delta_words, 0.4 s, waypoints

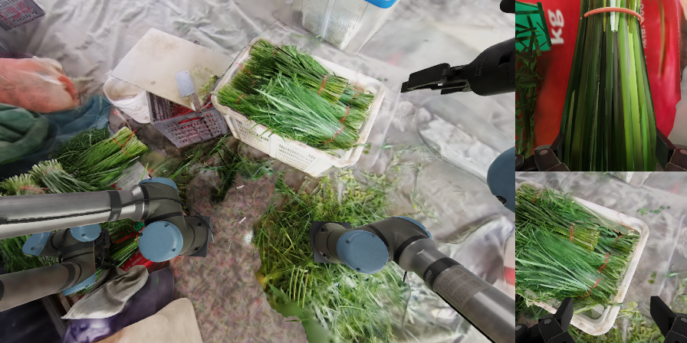R 372 313 286, 0 86 50, 100 2 -5, 87. L -694 879 -164, 22 93 -29, 56 -36 -74, 88. Camera 942, -1 96 28, 100 2 0

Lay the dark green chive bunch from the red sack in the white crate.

R open 1 L right 1 down 4 near 1 tipaway 0 close 1
